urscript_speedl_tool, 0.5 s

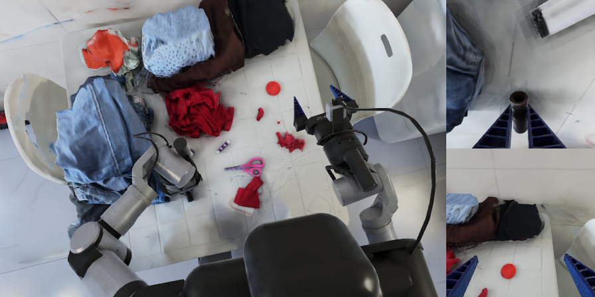R 243 996 300, -30 31 90, 95 1 31, 103. L -120 1235 48, 6 98 -16, 93 1 37, 19. Camera 1248, 0 99 15, 100 0 0

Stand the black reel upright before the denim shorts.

speedl(in_tool([0.000, 0.000, 0.000, 0.00, 0.00, 0.00]), a=5) # right
rq_move(0) # right
speedl(in_tool([0.000, 0.002, -0.004, -0.01, 0.00, 0.00]), a=5) # left
rq_move(242) # left
